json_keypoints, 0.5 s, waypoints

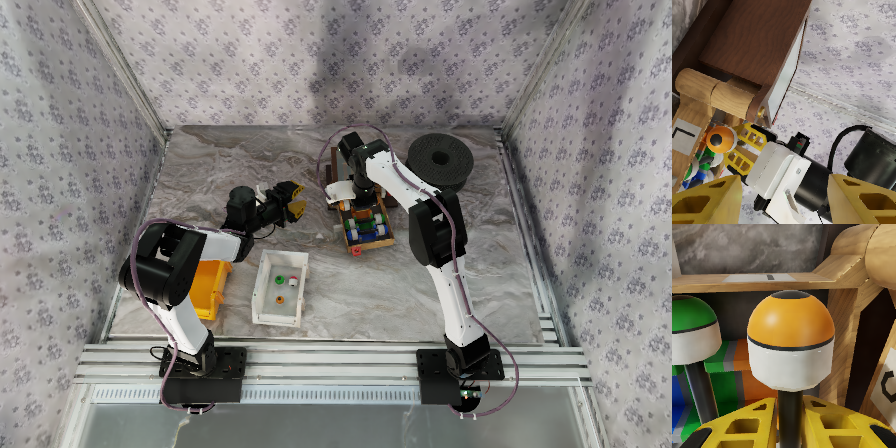R 427 -74 65, 11 5 -99, 97 20 12, 10. L 400 84 139, 64 -74 -23, 39 6 92, 40. Camera -138 -15 952, 49 1 -87, 1 -100 0
{"right": {"points": [413.9, -80.1, 183.8, 412.8, -77.1, 62.9, 441.8, -71.0, 66.5]}, "left": {"points": [323.4, 172.2, 165.8, 411.9, 85.8, 166.5, 388.3, 82.3, 111.0]}}

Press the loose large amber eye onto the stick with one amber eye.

{"right": {"points": [409.2, -82.8, 181.0, 407.1, -81.9, 60.6, 426.6, -77.7, 62.0]}}
